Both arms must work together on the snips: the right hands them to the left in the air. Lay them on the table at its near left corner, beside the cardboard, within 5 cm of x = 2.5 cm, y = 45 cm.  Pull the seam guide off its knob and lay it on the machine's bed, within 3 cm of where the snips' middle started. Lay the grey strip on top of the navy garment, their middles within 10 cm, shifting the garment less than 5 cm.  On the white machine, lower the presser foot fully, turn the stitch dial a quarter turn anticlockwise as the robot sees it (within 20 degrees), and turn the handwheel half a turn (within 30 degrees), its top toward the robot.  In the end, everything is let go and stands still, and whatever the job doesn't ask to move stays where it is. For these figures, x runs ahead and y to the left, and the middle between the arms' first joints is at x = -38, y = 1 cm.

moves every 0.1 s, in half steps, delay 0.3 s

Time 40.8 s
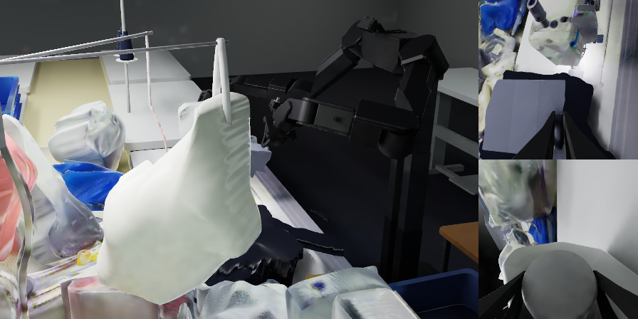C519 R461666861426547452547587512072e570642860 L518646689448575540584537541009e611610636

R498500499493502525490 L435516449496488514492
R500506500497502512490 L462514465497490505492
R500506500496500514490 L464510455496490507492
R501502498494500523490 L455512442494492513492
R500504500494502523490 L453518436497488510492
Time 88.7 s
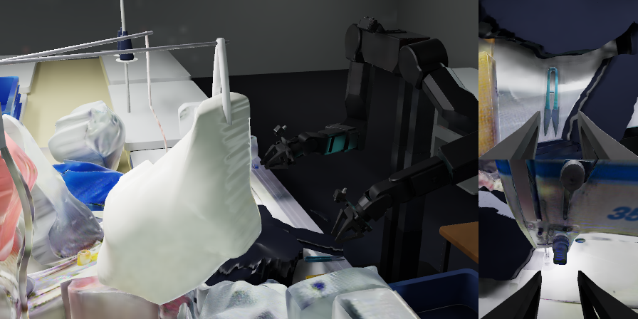C519 R523677736412537470467500594040e605673812 L570695634429571493491501600041e672624638

L499496502
hold
hold
hold
hold
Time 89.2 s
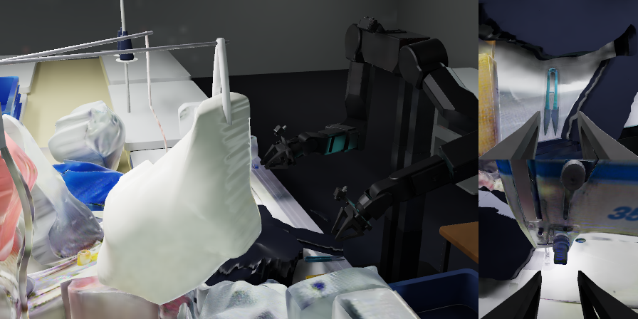C519 R523678735413538469467500594040e604673812 L570694634429570493491500600041e672623638

hold
R485502496
R469504492
R461500490
R465496493
R481498495498502499460e476494496
R491496495498502499460e484496498
R495492495499498502476
R497490497499498502485
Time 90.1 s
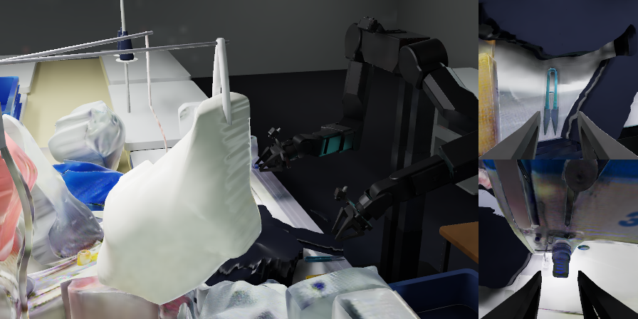C519 R517679734413539470468501595020e600672811 L570694634429570493491500600041e672623638

R497492497499500502485
R497490497499500504485
R497492497
R497492497
R508492500
R516492502
R522496504
R520494503
R522492504e502500515
R519496507e500500516
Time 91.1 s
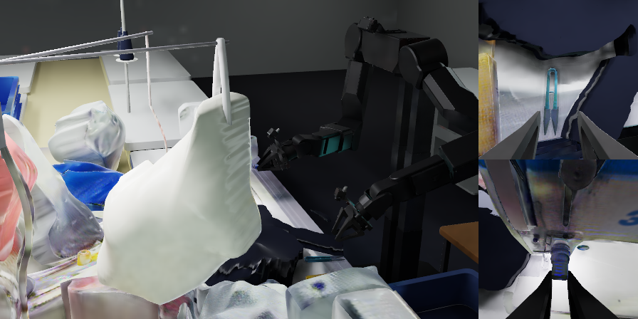C519 R518679734413538470468500595016e599672811 L570694634429570493491500600041e672623638

R520506510
R520506512
R520506510
R516510509
R509510511
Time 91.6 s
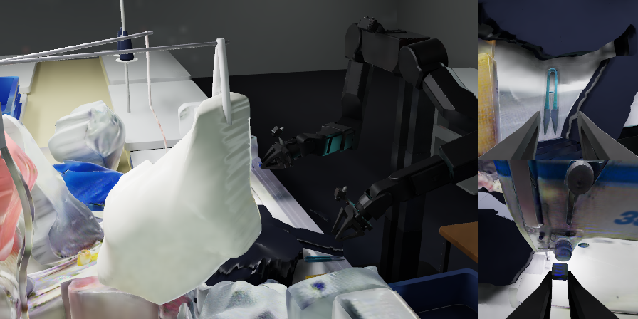C519 R521677734412536469467500594016e599672813 L570694634429570493491500600041e672623638

R508506510
R508508510
R508508508
R507508506
R503504505
